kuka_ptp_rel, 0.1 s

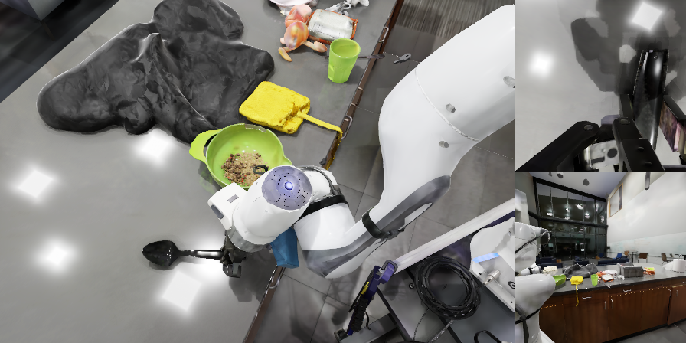R joints 53 28 11 -122 -23 170 19, 267 595 15, 15 31 -94, -90 44 1, 20. Camera 36 618 746, 47 -21 -86, -43 -90 -1

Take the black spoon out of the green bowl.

PTP_REL {A1 -0.37, A2 0.00, A3 0.43, A4 0.06, A5 0.34, A6 -0.26, A7 -0.32}
GRIP(39.8)
